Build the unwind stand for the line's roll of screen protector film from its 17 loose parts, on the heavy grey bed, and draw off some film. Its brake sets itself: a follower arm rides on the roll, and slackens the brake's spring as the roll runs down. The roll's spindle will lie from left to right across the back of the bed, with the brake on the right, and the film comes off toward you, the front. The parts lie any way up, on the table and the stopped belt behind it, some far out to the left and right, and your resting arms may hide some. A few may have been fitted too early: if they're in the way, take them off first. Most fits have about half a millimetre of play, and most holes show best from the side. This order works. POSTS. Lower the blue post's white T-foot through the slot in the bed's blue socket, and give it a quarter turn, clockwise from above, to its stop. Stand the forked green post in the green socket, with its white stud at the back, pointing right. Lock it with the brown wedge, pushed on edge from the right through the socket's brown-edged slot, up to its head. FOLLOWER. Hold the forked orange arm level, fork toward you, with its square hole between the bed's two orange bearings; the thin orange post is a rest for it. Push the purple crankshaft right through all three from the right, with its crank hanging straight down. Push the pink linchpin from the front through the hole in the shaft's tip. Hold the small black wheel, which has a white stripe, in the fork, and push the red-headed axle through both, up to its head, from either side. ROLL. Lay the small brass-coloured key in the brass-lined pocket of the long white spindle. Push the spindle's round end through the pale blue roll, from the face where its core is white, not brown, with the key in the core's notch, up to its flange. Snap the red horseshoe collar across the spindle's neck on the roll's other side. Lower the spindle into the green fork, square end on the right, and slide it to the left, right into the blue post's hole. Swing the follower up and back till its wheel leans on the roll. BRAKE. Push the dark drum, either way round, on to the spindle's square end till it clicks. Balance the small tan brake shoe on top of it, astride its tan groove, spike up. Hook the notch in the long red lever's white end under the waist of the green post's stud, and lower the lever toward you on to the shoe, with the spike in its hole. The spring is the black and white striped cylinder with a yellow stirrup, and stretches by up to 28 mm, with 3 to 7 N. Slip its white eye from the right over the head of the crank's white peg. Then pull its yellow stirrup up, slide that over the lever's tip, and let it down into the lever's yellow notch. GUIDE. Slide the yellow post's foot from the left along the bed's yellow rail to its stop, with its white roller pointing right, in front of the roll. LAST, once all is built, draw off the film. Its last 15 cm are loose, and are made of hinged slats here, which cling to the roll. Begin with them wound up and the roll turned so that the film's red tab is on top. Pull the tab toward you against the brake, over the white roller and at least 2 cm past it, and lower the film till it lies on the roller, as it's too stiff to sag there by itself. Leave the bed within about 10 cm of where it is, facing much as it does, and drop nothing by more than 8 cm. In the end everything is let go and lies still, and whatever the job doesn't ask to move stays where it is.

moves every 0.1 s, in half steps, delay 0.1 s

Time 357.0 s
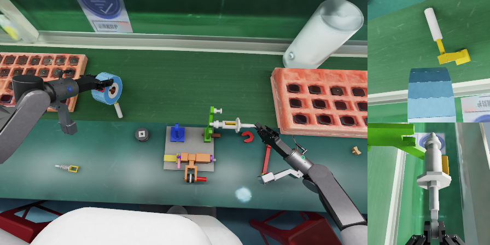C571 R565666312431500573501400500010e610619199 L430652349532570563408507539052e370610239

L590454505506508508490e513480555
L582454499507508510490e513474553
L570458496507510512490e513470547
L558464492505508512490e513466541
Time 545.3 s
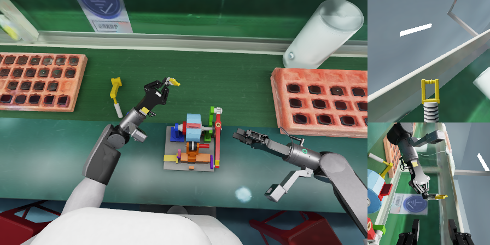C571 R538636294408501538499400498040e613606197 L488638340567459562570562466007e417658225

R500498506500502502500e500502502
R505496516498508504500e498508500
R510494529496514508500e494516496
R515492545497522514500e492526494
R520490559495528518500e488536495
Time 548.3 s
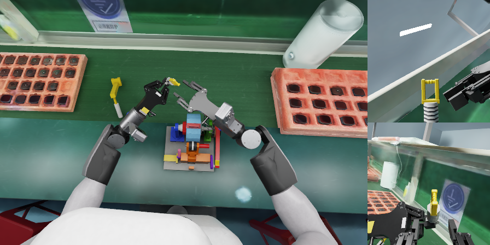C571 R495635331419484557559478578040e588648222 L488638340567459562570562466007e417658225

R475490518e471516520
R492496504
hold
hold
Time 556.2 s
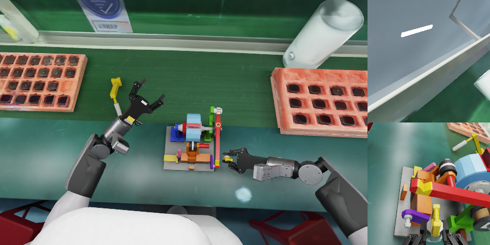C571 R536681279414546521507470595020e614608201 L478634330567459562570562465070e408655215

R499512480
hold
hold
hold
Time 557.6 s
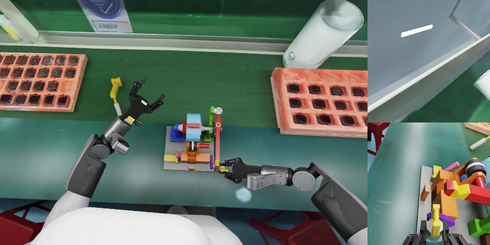C571 R533684274414548516503473596020e615607201 L478634330567459562570562465070e408655215

R492500502
R492498502
R492498502
R492500500
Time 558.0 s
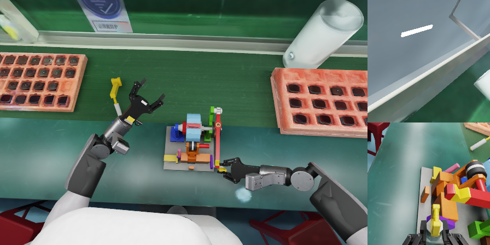C571 R532684274414548516503473596020e614607201 L478634330567459562570562465070e408655215

R492500502
R490498503
R490498503
R490498501
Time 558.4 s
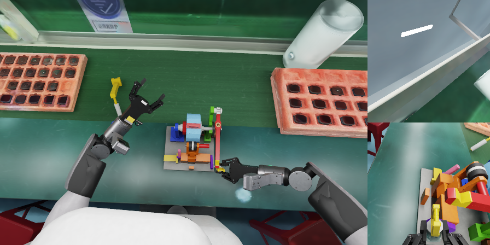C571 R531684274414548516503473596020e614608201 L478634330567459562570562465070e408655215

R490500503
R492500502
R492498502
R494498502
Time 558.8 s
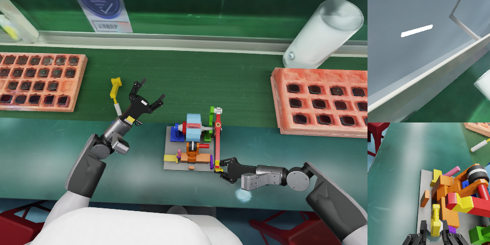C571 R529684274414548516503473596020e614609201 L478634330567459562570562465070e408655215

R494500502
R494500502
R496498500
hold
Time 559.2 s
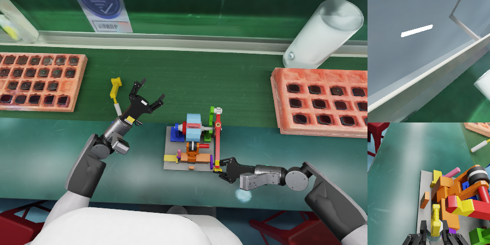C571 R528684274414548516503473596020e614609201 L478634330567459562570562465070e408655215

hold
hold
hold
R498498500498500498490
R498494500
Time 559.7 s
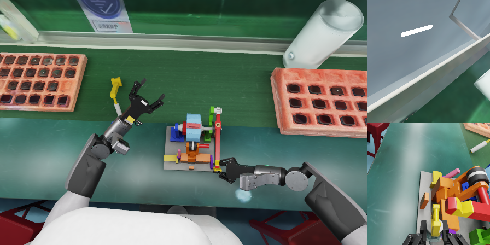C571 R528684274414548516503473596020e614609201 L478634330567459562570562465070e408655215

R500490498500498498490
R500494496
R500494498500500496490
R498492496
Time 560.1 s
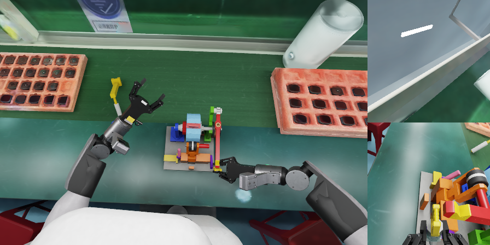C571 R528683274415550516502473596020e615607202 L478634330567459562570562465070e408655215

R498492494
R498492494498500498490
R498492496
R498492494500500498490
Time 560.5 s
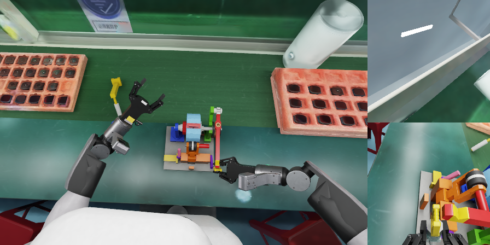C571 R528681274416551516502473596020e615605201 L478634330567459562570562465070e408655215

R498492494
R498492496500500498490
R498492496498500496490
R498492496
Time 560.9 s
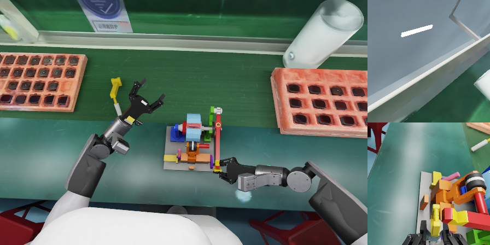C571 R528680273417553517502473596020e615604200 L478634330567459562570562465070e408655215

R498492494
R498492496500500498490
R498496496
hold
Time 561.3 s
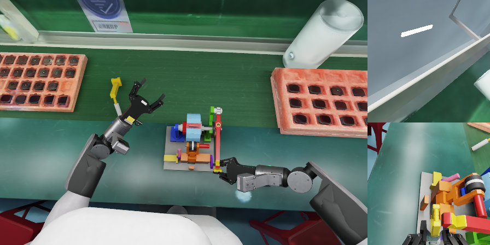C571 R528678273418554517501473596020e615604199 L478634330567459562570562465070e408655215

hold
hold
R500496500492500500490
R500494502486500503490
R500496504486498501490
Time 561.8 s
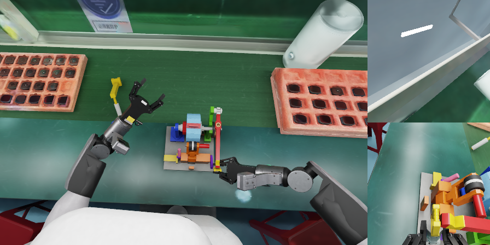C571 R528678273417554515502476597020e615603200 L478634330567459562570562465070e408655215

R500500504484500501490
R500500504484500501490
R500502502490498499490
R500502502490498499490
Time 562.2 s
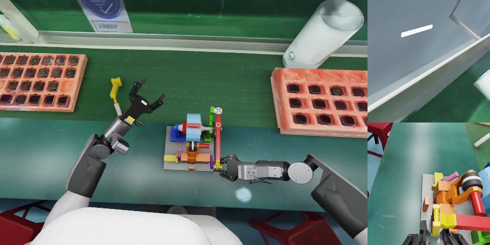C571 R528678274417555511503486599020e617601207 L478634330567459562570562465070e408655215

R500502504484500501490
R500502506484498501490
R500500506486498501490
R498500508492500500490
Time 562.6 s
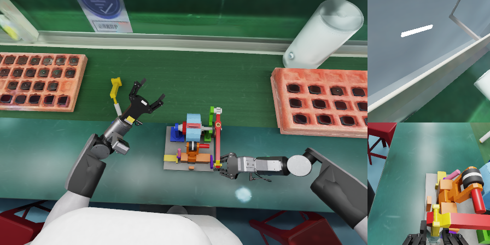C571 R528678275417555505503496600019e617600212 L478634330567459562570562465070e408655215

R500504504
R500506502498500500490
R500506502
R500508502
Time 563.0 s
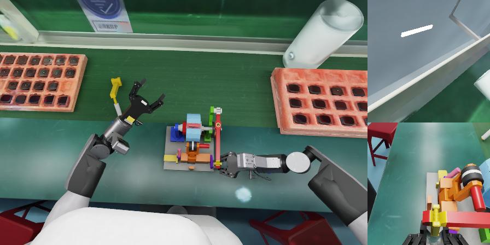C571 R528679275417555503503499600019e617604211 L478634330567459562570562465070e408655215

R500506500
hold
hold
hold
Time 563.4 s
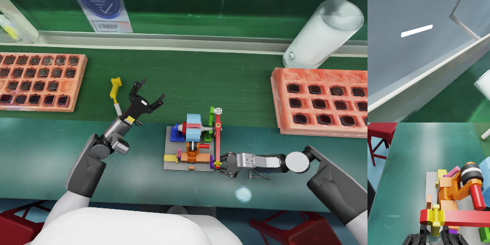C571 R528680276417555503503499600019e616606211 L478634330567459562570562465070e408655215

hold
R500500500498500498524
R500500500498500498524
R498500500500500500519
hold
